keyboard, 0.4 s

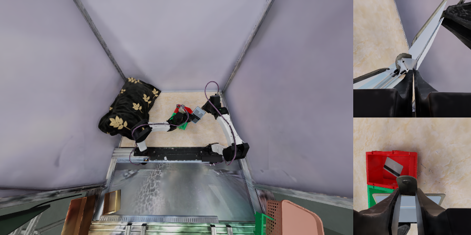R 212 718 496, -6 66 75, 79 48 -37, 20. L 134 771 437, 78 17 60, 40 -87 -28, 1. Camera 972, -3 87 49, 100 4 0

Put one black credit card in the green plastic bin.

R> x11 L> s1 x1
